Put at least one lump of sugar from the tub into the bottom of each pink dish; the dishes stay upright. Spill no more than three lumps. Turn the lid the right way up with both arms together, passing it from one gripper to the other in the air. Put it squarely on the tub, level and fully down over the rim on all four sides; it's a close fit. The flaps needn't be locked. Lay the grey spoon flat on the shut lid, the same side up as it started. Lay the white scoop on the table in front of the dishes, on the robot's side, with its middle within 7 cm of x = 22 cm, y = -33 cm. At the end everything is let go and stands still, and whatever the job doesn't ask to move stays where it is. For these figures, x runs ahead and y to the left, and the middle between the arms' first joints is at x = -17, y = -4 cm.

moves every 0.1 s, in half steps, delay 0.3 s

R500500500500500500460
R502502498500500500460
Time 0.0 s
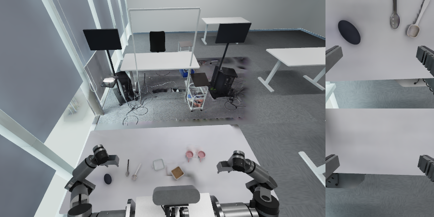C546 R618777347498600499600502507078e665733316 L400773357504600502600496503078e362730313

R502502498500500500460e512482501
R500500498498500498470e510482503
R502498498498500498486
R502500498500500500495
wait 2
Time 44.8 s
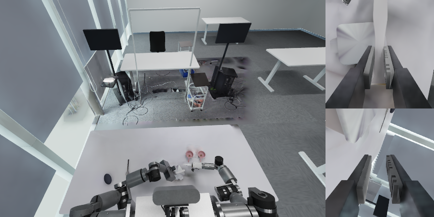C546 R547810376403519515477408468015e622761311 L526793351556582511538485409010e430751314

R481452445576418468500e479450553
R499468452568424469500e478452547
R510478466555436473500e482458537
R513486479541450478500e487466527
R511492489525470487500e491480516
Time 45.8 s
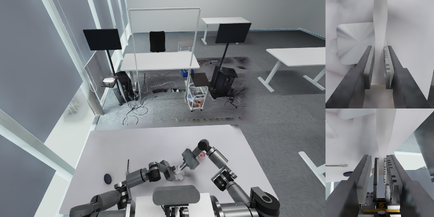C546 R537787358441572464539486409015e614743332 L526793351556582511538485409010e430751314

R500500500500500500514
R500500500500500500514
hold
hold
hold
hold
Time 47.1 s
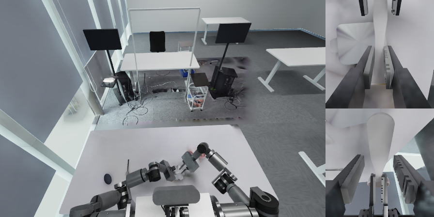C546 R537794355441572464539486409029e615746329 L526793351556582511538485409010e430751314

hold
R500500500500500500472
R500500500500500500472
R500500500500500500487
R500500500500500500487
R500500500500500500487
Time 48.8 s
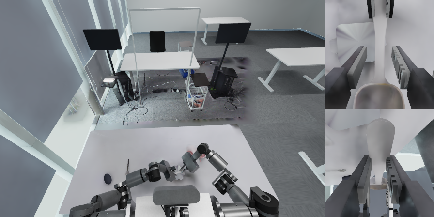C546 R537795355441572464538486409014e615747328 L526793351556582510538485409026e430750315

L500402500
L502434502
L500484502
hold
hold
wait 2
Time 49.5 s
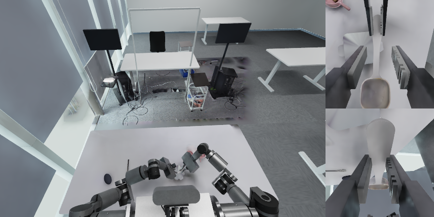C546 R537795355441572464538486409014e616747327 L526781352556582511538486409026e432747318

R515510511500506502490e515510491
R560538537501524510490e548532466
R625574565507544512490e590554433
R691602572512556507490e611556408
R731606558514556497490e612544396
R726590536515548489490e595526405
R655556514511532489490e561512435
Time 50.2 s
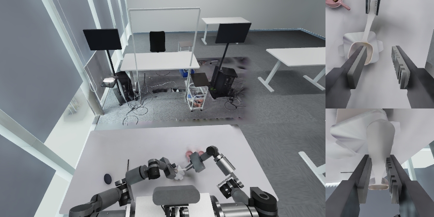C546 R556806365430569481518492402014e627754319 L526781352556582511538486409026e432747318

R562522501504512494490e524504471
R510504499
hold
hold
hold
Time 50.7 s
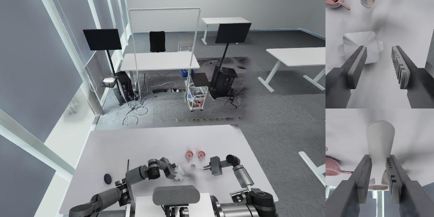C546 R595822371433574508489501401014e645760301 L526781352556582511538486409026e432747318

R492522494500504500490e490508491
R477566477500508500490e471524470
R474578469498508500490e468526466
R485540481e483512483
R496508496
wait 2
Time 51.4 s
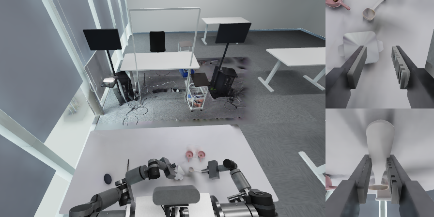C546 R591833367433574511484500401014e641763297 L526781352556582511538486409026e432747318

hold
R500500500500498500520
R500500500500500500520
R500498500500500500509
hold
hold
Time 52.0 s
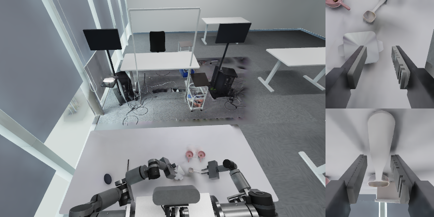C546 R591833367433574511484501401023e640763297 L526781352556582511538486409026e432747318

hold
R500452500
R500402500
R502388500
R502390498
R504438498
R504484500
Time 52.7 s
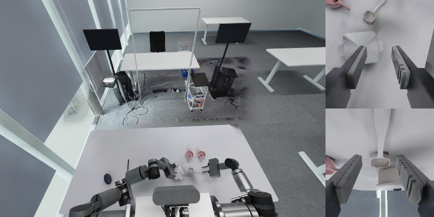C546 R590819368433573511484500401033e643763296 L526781352556582511538486409026e432747318

hold
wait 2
L496504506498494500500e498504496
L481516527498482496500e489518487
L457536554496466494500e475536473
L428558574494452492500e464548458
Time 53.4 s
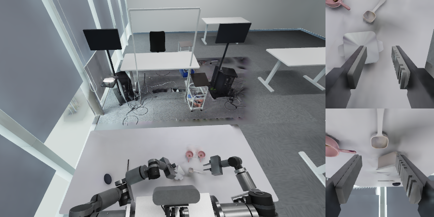C546 R590808368433573511484501401033e646761296 L526781352556582511539485409026e431748317

L395576585494442494500e455558442
L359594587494432496500e448562429
L326606577498428500500e442560415
L295612557502428506500e439556405
L276606534503432510500e439546401
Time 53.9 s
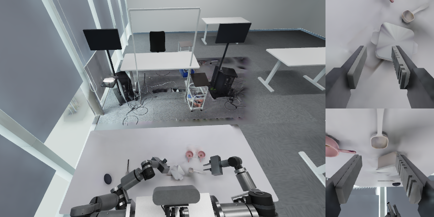C546 R590808368433573511484501401033e646761296 L507795370552580531571479433026e423758307

L269594510507438514500e441536399
L274578490509446518500e445524403
L295558475509458520500e452514413
L331536471509468520500e462508428
L377520472507478516500e471502446
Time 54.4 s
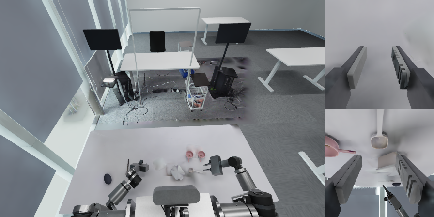C546 R590808368433573511484501401033e646761296 L451821381518580558598486488026e408770283

L429510480504488508500e482500467
L472504493e495500488
L496500500
hold
hold
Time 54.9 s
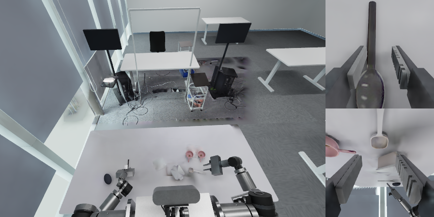C546 R590808368433573511484501401033e646761296 L418828375494577563599499510026e400772268

hold
L496514500502500502500e500500494
L488536497504498502500e497500488
L488540495504500500500e495500486
L494522496e496500492
L498504498
hold
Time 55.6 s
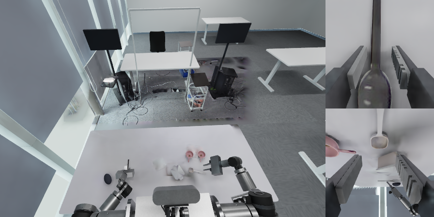C546 R590808368433573511484501401033e646761296 L416833375493576565599500511026e400772266

hold
hold
L500500500500500500474
L500500500500500500474
L500500500500500500492
L500500500500500500492
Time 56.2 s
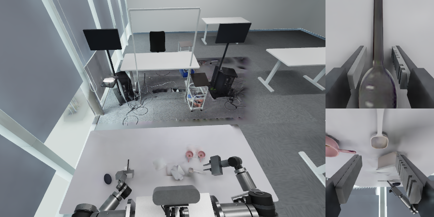C546 R590808368433573511484501401033e646761296 L415834375493575566599500511018e399772265

L500500500500500500492
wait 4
L500452500
L500402500
L500438500
L500486500
hold
hold
